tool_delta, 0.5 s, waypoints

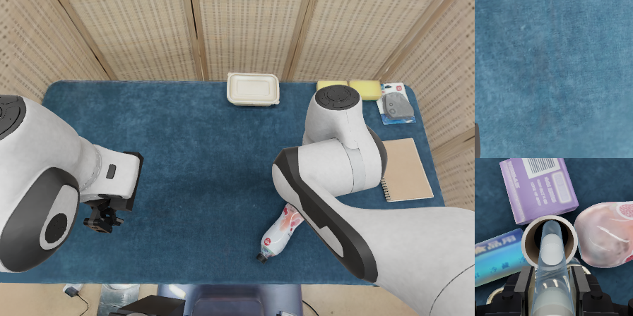R 214 692 193, 14 97 -17, -79 1 -61, 20. L -229 559 119, 2 100 -2, -8 -2 -100, 85. Camera 866, 1 94 35, 100 -1 0

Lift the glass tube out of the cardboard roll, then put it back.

R507498432500500500480
